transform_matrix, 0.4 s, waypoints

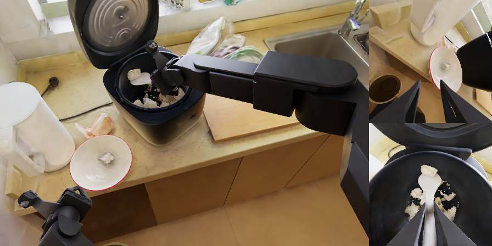R 668 3 178, 56 40 -73, 57 -82 -1, 16. L 408 284 102, 78 0 -62, 42 -74 53, 40. Camera 113 71 773, 54 -15 -83, -27 -96 0
right matrix: 0.606 0.569 0.555 0.668 0.408 -0.822 0.397 0.003 0.682 -0.014 -0.731 0.178; gripper: 0.016
left matrix: 0.461 0.420 0.782 0.408 0.676 -0.737 -0.003 0.284 0.575 0.530 -0.623 0.102; gripper: 0.040

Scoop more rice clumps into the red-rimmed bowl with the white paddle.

right matrix: 0.539 0.568 0.622 0.657 0.351 -0.823 0.447 -0.010 0.766 -0.022 -0.643 0.189; gripper: 0.000
left matrix: 0.462 0.420 0.782 0.408 0.677 -0.736 -0.005 0.283 0.573 0.531 -0.624 0.102
